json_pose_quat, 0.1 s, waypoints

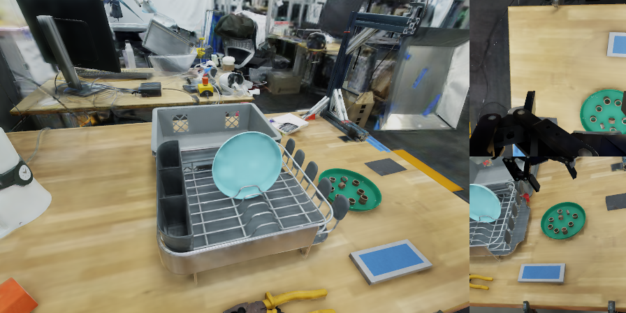R 374 -36 361, -8 -23 -97, -8 97 -22, 88. Camera 125 539 480, 79 -20 -58, -21 -98 5
{"arm": {"position": [0.374, -0.036, 0.361], "rotation": [0.045, 0.033, -0.992, 0.113], "gripper": 0.088}}

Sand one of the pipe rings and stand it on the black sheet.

{"arm": {"position": [0.380, -0.032, 0.351], "gripper": 0.048}}
